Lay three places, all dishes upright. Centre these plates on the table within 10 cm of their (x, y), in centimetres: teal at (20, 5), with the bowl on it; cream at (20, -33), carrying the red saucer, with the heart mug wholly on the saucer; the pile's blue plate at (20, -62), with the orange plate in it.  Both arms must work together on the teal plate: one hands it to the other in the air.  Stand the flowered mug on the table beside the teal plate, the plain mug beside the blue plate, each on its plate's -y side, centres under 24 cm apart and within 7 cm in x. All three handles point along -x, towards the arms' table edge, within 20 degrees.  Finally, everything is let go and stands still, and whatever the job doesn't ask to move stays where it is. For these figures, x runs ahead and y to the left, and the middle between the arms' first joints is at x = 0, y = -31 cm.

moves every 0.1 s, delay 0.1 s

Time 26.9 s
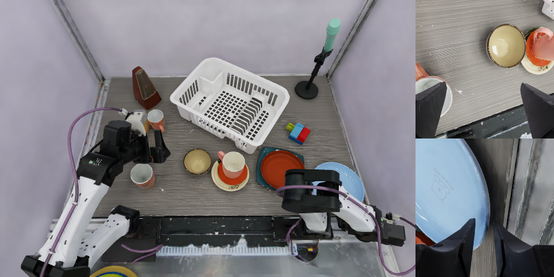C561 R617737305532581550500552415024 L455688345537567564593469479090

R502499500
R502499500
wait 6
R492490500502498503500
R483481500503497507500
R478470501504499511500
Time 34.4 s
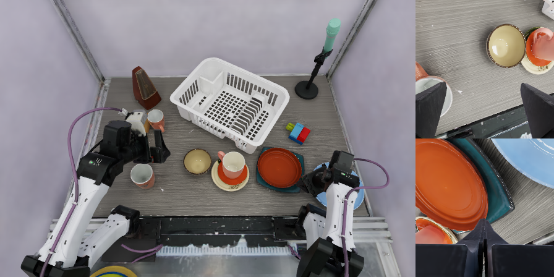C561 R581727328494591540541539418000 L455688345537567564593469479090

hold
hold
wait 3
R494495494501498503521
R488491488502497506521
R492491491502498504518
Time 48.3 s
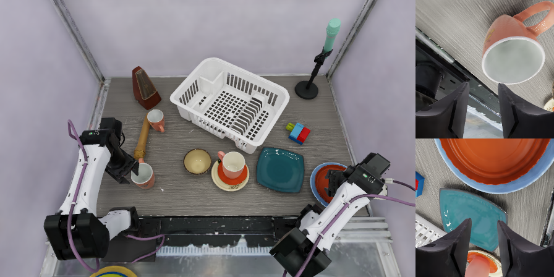C561 R601711322525592531488535407033 L429711329491599506562501579037

L497522513508501500500
L497520512508501500500
L498517511506501500500
L499515509505502500500
L499508505504502500500
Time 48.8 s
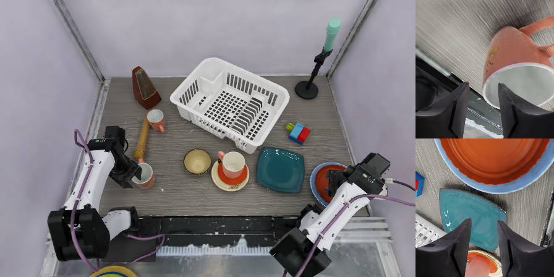C561 R601711322525592531488535407033 L428720329491599506561500579037

L499504501501502500500
L499501501501502500486
L499500502502502500486
L499500502502502500490
hold
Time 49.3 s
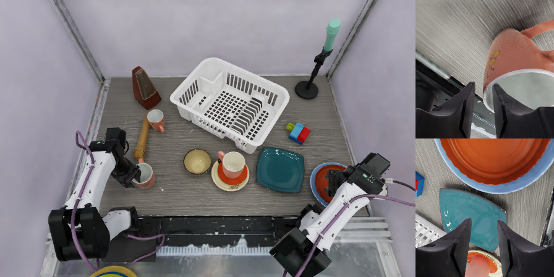C561 R601711322525592531488535407033 L428722329491599506561500579023

L499500502
L499500502
L499500502502502500478
L500499503502501500478
L500499503502501500487
L499500501500500500495
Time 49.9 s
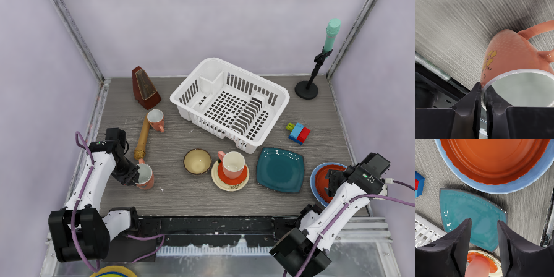C561 R601711322525592531488535407033 L428722329491599508562499578006

L499500501500500500495
L500500501500500500495
L500492494497500500495
L501484487494500500495
L501473487494500500495
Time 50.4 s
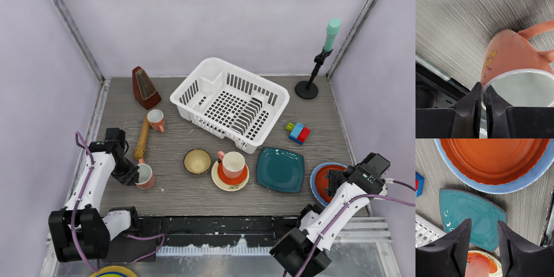C561 R601711322525592531488535407033 L428722329492599507562499578006

L501463490496500500495
L501468503502500500495
L501478512506500499495
L501488509505500499495
L502491507504500499495
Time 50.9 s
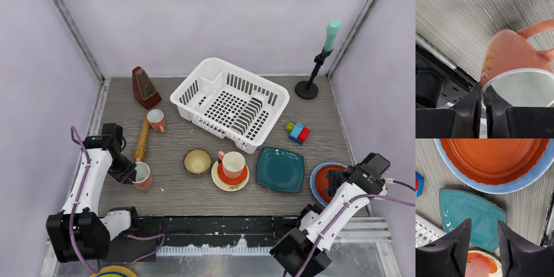C561 R601711322525592531488535407033 L428715328490599505562502578006

L502491507503500499495
L502491507503500499495
L502491507503500499495
L502491507504500499495
L502491506503500499495
L502494503
L502496501
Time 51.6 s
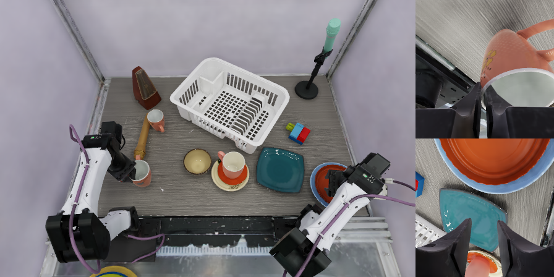C561 R601711322525592531488535407033 L428713329490599508562500578006

L502499499
L502500498
L502500499
hold
hold
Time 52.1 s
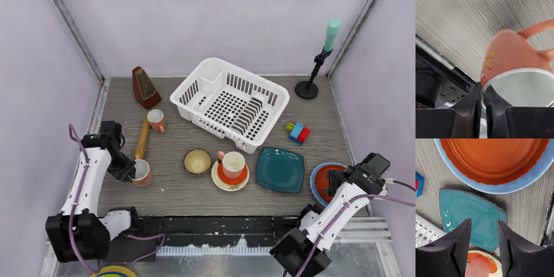C561 R601711322525592531488535407033 L428713329491599508562500578006

hold
hold
L504498498499514499495
L507496496499528499495
L511492496498545498495
L515489496498557498495
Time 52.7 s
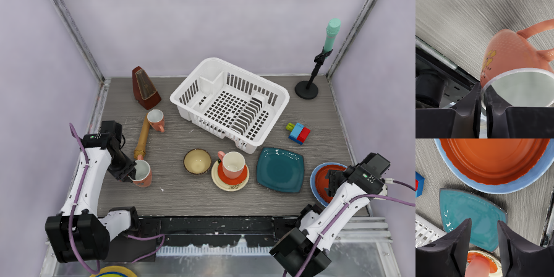C561 R601711322525592531488535407033 L428713329492599508568500574006

L516488497498561498495
L516489497498561499495
L515491497497559499495
L515491498497558499495
L515492498497557499495
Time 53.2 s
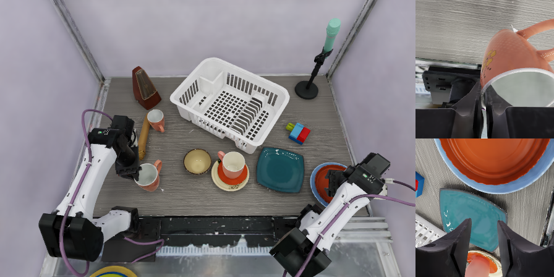C561 R601711322525592531488535407033 L435707329501599511600498508006

L515492499497556499495
L515493498497556500495
L515493498497555500495
L515494498497555500495
L515494498496554500495
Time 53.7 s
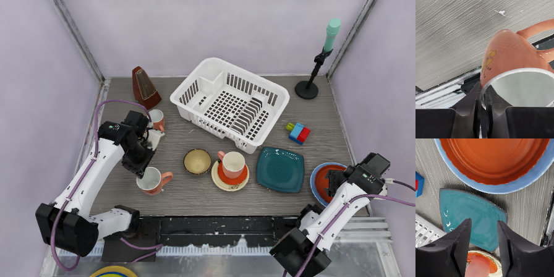C561 R601711322525592531488535407033 L441703330508599508583498444006

L515495498496554500495
L515496498496554500495
L514498498497554500495
L514499499497553500495
L515502500498553501495
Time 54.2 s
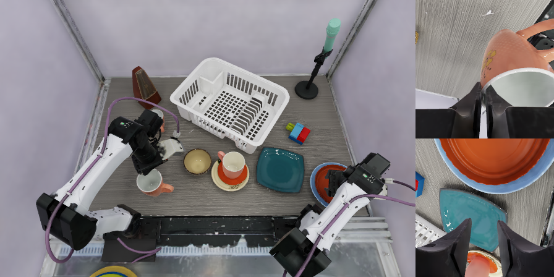C561 R601711322525592531488535407033 L447700331511599502533498406006

L515504501498552501495
L516508502499551501495
L516510503499550501495
L515513504500548501495
L515517504500546501495
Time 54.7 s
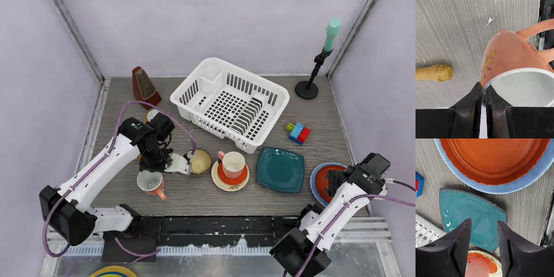C561 R601711322525592531488535407033 L452700332510599498474500403006

L513522503500543501495
L511527501499541503495
L510530500499537503495
L509530500499534503495
L508532501499528503495
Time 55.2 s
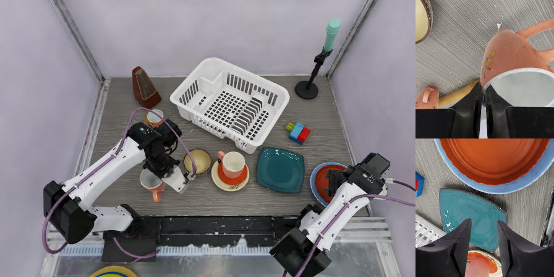C561 R601711322525592531488535407033 L457705333509599495433502426006

L507534501499523503495
L504535499499514503495
L501535498498506503495
L498531497498502503495
L497528497498501503495
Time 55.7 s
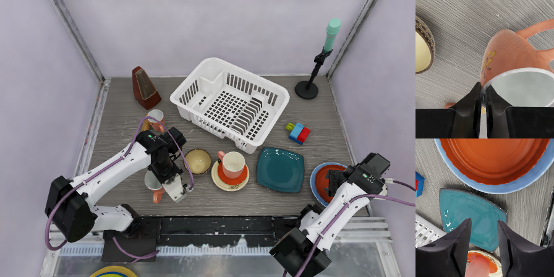C561 R601711322525592531488535407033 L459715333508600494420502441006

L496525495497501503495
L494523494497501504495
L492518492495501505495
L491515490495501506495
L491512490495501505495
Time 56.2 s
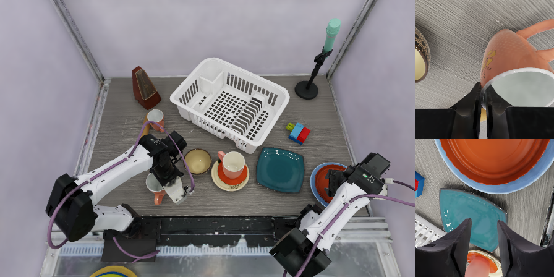C561 R601711322525592531488535407033 L459719333507600493420502441006

L491512490495501505495
L491511490495501505530
L491511491495501505530
L491511491495501505526
L491511491495501505500
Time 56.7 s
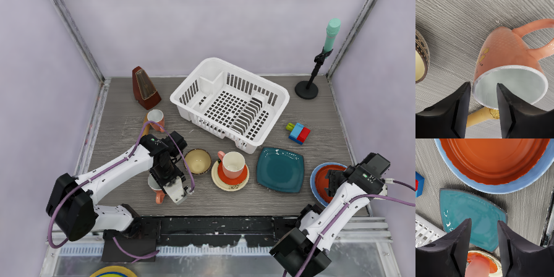C561 R601711322525592531488535407033 L459720333507599493420502441034

L492511491495501505500
L493509492496501504500
L495504496498501503500
L496502497
L497501498
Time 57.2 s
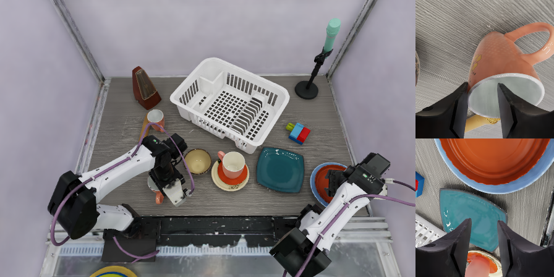C561 R601711322525592531488535407033 L458722331504599490419497441035

L498501498
L498500498
L498500498
L499500498
hold
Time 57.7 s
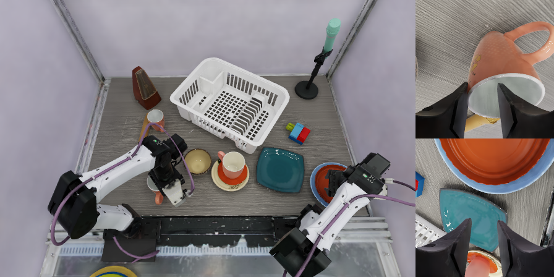C561 R601711322525592531488535407033 L457722331503599489419496442035

hold
hold
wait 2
L495489493497499502500
L490479486494498504500
L498461488494495499500
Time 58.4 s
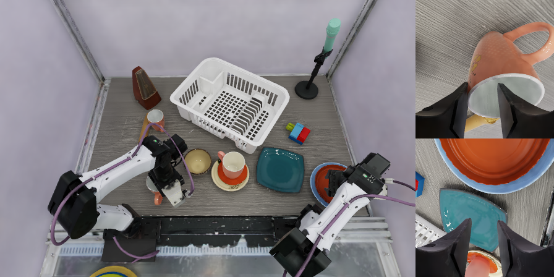C561 R601711322525592531488535407033 L456722330501599487419493442035

L511446495497491493500
L545447517503483476500
L573456534506476463500
L582482541504474460500
L586501547502476460500
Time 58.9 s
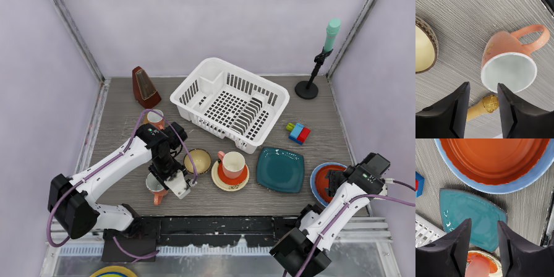C561 R601711322525592531488535407033 L464708331515598486426502432035

L564518541502483471500
L542526533502489481500
L519518519502494490500
L507507511502497495500
L506497510503498494500
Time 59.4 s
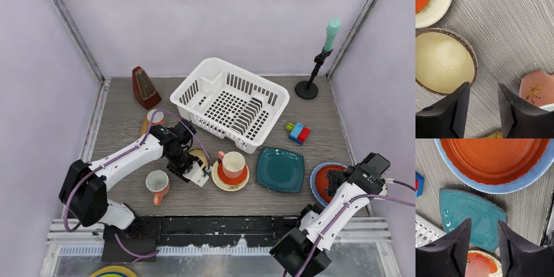C561 R601711322525592531488535407033 L477718337533593486439510422035

L507494510503498494500
L507494511503498494500
L508493511503498494500
L508493511503498494500
L508493511503498494500
L508493510503498494500
L509494508503499494500
